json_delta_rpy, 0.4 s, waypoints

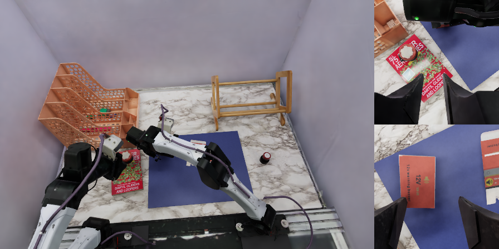R 345 67 66, 59 -26 -76, -38 -92 2, 82. L 217 215 208, 67 -47 -58, -57 -82 0, 31. Camera -127 -18 934, 56 -2 -83, -7 -100 -2

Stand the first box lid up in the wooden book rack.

{"right": {"position": {"x": 4.0, "y": 22.3, "z": 11.3}, "rotation": {"roll": 9.0, "pitch": -2.3, "yaw": 0.7}, "grip": 0.94}, "left": {"position": {"x": -26.8, "y": 13.0, "z": 0.2}, "rotation": {"roll": 0.3, "pitch": 0.9, "yaw": -0.6}, "grip": 0.34}}
